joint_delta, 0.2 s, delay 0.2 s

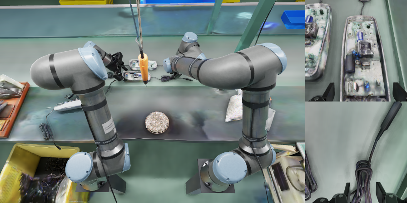R joints -68 -124 -96 -48 104 100, 626 -122 19, -6 24 -97, -98 -21 0, 42. L joints -74 -123 -100 -58 57 109, 627 189 19, -1 -57 -82, -100 0 1, 88. Camera -139 -12 983, 50 2 -86, 1 -100 -2

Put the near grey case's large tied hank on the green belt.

R482550533414501482499 L561565534374541593460
